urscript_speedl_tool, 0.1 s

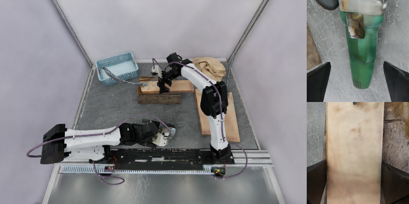R 22 739 533, -71 71 1, 1 0 100, 81. L -49 767 248, 42 82 38, -17 48 -86, 86. Camera 855, -3 87 49, 100 3 0

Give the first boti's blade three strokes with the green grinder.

speedl(in_tool([0.000, 0.000, 0.000, 0.00, 0.00, 0.00]), a=5) # right
rq_move(137) # right
speedl(in_tool([0.025, 0.011, 0.101, -0.03, 0.02, -0.01]), a=5) # left
rq_move(27) # left
